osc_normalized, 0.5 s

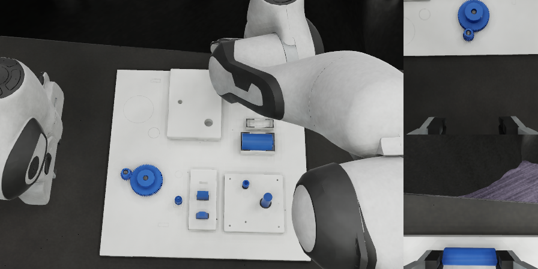R 693 -107 27, 1 1 -100, 2 -100 -1, 48. L 466 261 118, 0 0 -100, -100 -2 0, 48. Camera 147 -15 1021, 38 2 -92, 5 -100 0

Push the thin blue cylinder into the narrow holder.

[-0.139, -0.007, 0.227, -0.060, -0.015, -0.002, 0.05, 0.000, 0.000, 0.000, 0.000, 0.000, 0.000, -0.28]
